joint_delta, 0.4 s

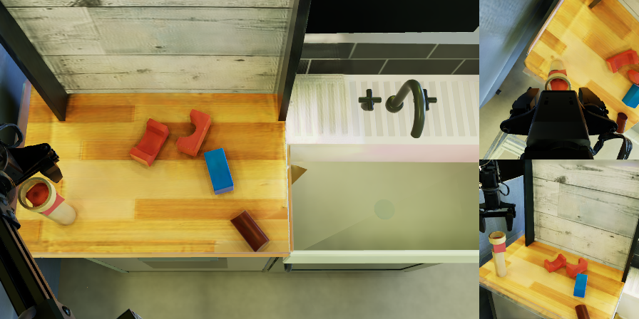R joints 40 22 -4 1 71 1, 288 242 253, 0 0 -100, 62 -78 0, 52. Camera 150 3 817, 30 -1 -95, 2 -100 1

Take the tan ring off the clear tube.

R501506507499491505500
